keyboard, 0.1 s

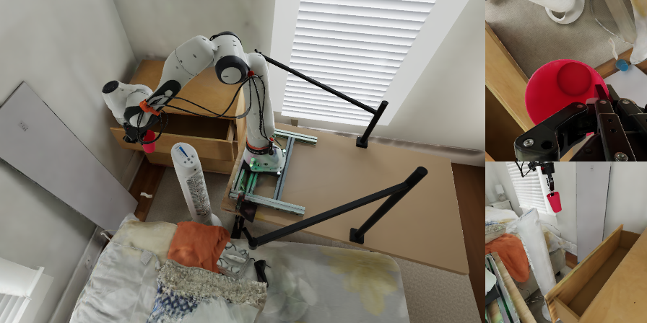R -482 1031 821, 3 100 2, -65 4 -76, 5. Camera 2065, 0 82 57, 100 0 0

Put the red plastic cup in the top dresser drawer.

> a2 f12 w39 e5 l1 x5
